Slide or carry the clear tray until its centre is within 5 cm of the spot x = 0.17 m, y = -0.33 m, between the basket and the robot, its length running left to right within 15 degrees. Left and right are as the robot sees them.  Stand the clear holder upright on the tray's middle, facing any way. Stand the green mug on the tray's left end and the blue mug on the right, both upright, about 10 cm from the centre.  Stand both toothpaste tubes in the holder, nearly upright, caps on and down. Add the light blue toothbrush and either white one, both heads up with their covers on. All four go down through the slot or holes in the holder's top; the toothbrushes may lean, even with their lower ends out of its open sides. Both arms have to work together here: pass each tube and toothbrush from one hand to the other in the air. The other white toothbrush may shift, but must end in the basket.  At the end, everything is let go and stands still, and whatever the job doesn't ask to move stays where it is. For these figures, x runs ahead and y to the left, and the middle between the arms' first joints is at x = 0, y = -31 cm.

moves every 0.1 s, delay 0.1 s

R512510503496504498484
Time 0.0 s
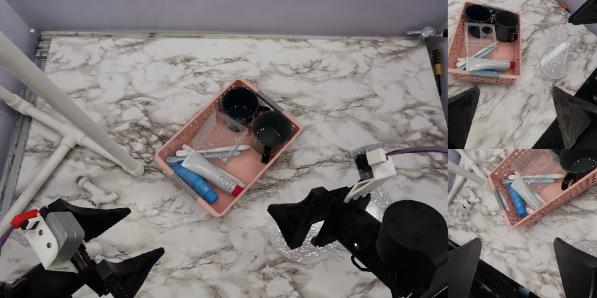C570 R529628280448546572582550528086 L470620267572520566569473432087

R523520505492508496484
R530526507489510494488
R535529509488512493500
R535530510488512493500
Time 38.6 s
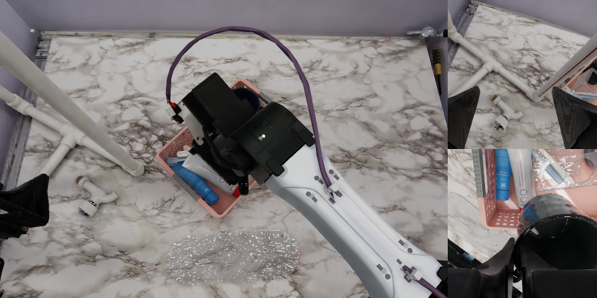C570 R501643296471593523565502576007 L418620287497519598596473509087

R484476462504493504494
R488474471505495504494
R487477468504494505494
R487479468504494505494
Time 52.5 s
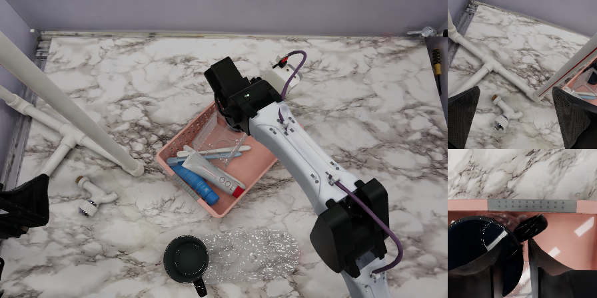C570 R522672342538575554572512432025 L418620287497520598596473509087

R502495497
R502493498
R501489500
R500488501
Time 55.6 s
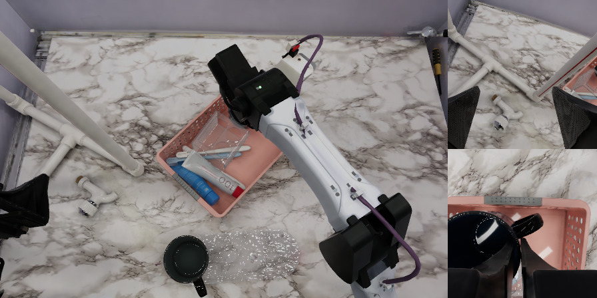C570 R526656337540574554574508433008 L418620287497520598596473509087

R491433490513480506493
R492445486512475505493
R493458483510472504493
R492467486509470504493
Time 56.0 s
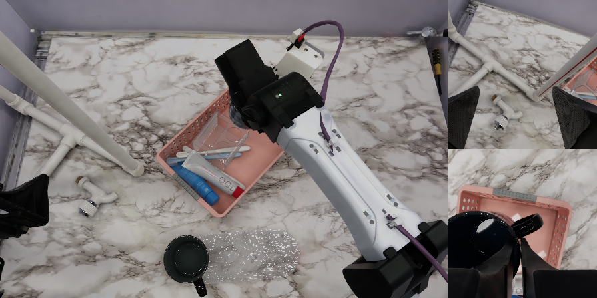C570 R527645331531573561584509447008 L418620287497520598596473509087

R490472487509469504493
R490474487508469504493
R490472487509469505493
R490470487509469505493
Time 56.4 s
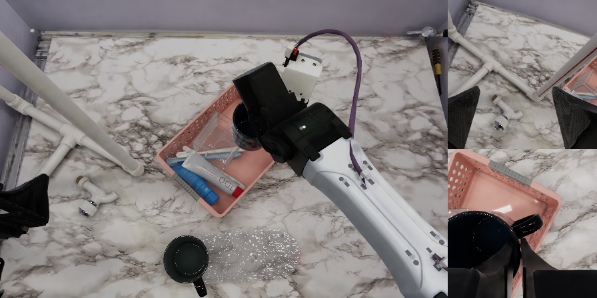C570 R528646322516574565596503472008 L418620287497520598596473509087

R492470487509469506493
R494471487509469506493
R495474484509469506493
R494476481508469505493
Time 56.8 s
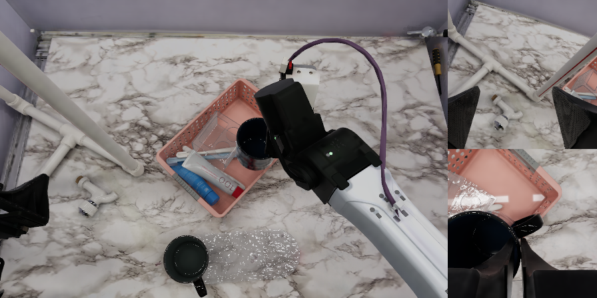C570 R529645315500576565600501499008 L418620287497520598596473509087

R494478476508468505493
R494479472508468506493
R496481467507469506493
R498482465507470506493
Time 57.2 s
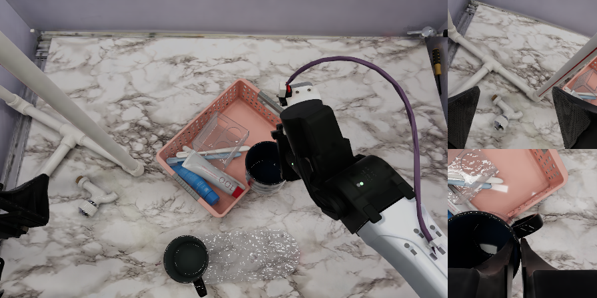C570 R532645304485578561597499526008 L418620287497520598596473509087

R494481474507476506493
R495485471505477506493
R496489468504478505493
R498493464502478505493
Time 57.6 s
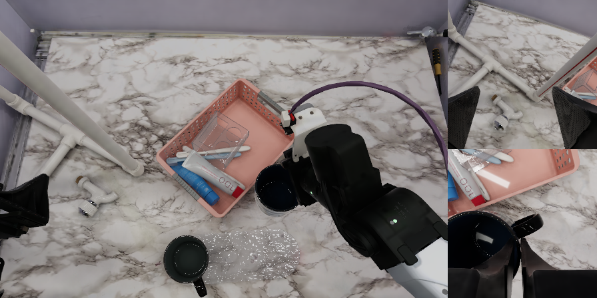C570 R535644294473577558589497545008 L418620287497520598596473509087

R500493458502478505493
R499492457503477505493
R497493462503479506493
R495500465504480506493
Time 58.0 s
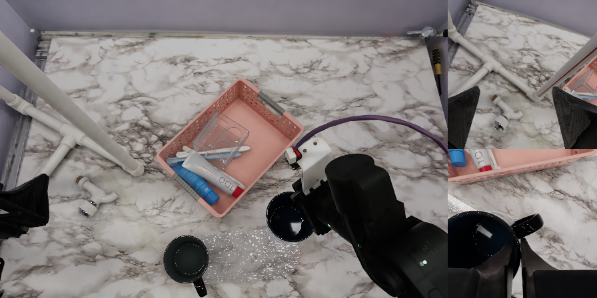C570 R538644282465578553580496560008 L418620287497520598596473509087

R493507470504482507493
R491521478504485507493
R488528487504488508494
R483523497505491509493
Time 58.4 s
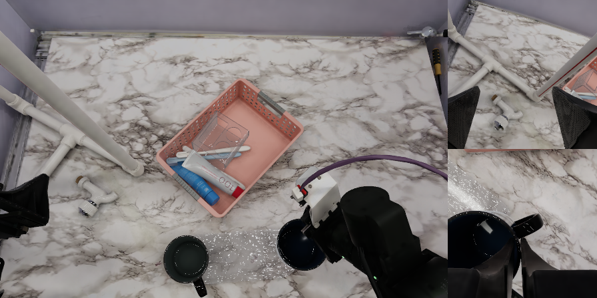C570 R542651271461579548573495568008 L418620287497520598596473509087

R480520503505493510493
R479513507506494511493
R479511509507495512493
R480508508506495511493
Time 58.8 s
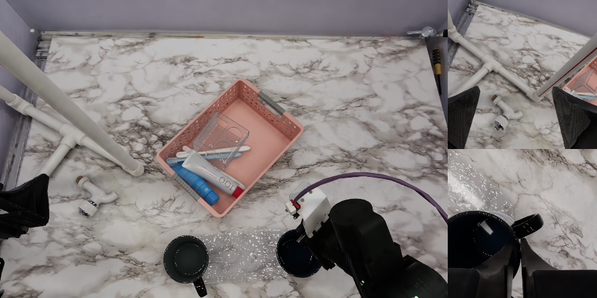C570 R542663269461580545571495570008 L418620287497520598596473509087

R480502508506495511493
R480498508505495511493
R480498507505495510493
R482500505504495510493
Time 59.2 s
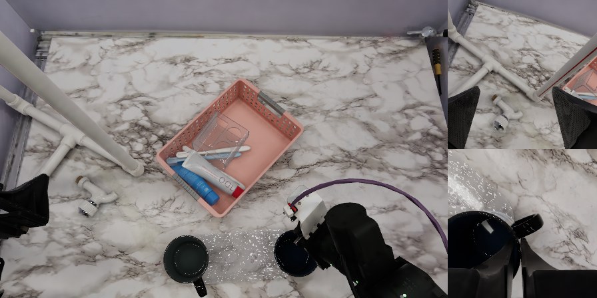C570 R542667269460579546571495570008 L418620287497520598596473509087

R483501504503495509493
R483501504502495509493
R485503502501496508493
R486506501501496507493
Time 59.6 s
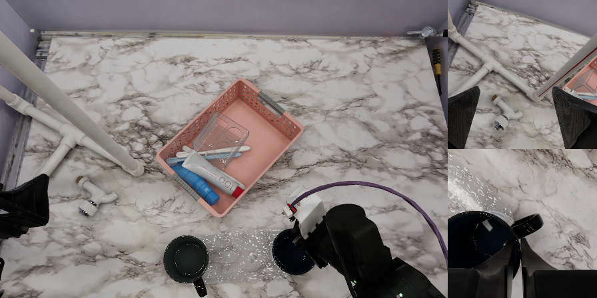C570 R541668270458578547570495571008 L418620287497520598596473509087

R487506499500496506493
R488506499499496505493
R490506498499496505493
R490506497498496504493
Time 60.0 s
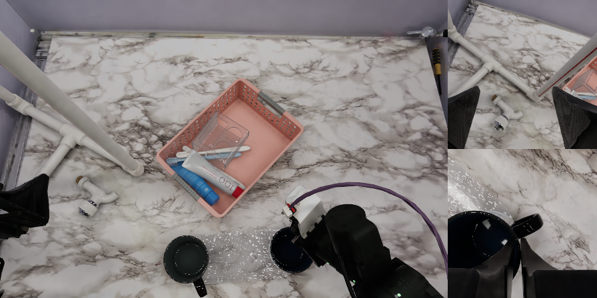C570 R540668271457576549570494571008 L418620287497520598596473509087

R491506497498496504493
R491506497498497504493
R492505497498497504493
R495505496498498502493
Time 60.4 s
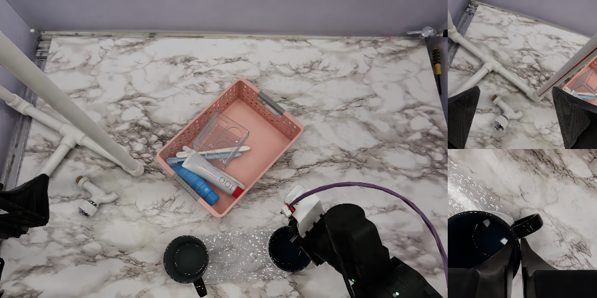C570 R539669272454574549569496572008 L418620287497520598596473509087

R498505495497498501493
R499505495
R500504495
R501504495
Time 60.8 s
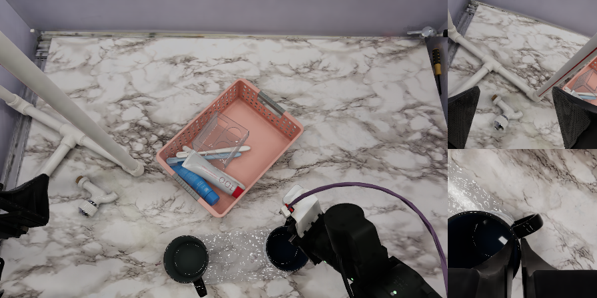C570 R537669272452573548568497573008 L418620287497520598596473509087

R502504495
R502504495
R502504495
R502504496
R502504496
R502503496
R502503496
R502503496
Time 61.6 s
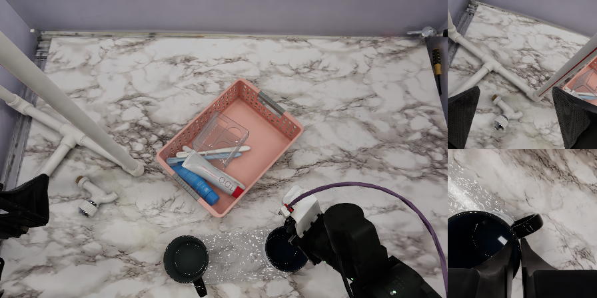C570 R537669271451573548568498573008 L418620287497520598596473509087

R502503497
R502503497
R502503497
R502503497
R503503497
R503503497
R503503498
R502503497
R502502497
R502502497
R502502498
R502502499
R502502499
R502501499
R501502498
R501501498
R501502499
R502501499
R502501499
R502501499
R501501499
R503503496498500498527
R504505494497500498527
R506492493497501497524
